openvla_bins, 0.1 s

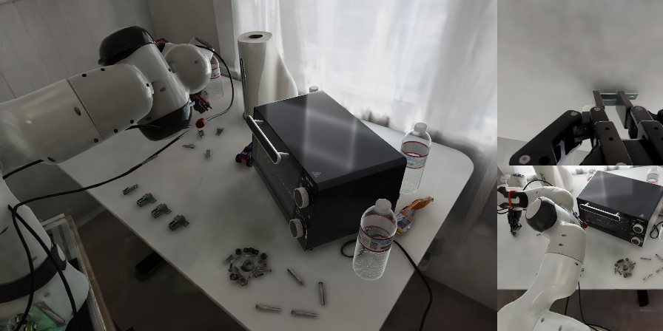R -315 -150 1239, -52 68 53, 1 62 -78, 21. Camera 647, -9 -78 -62

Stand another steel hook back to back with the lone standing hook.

128 126 121 124 135 134 1
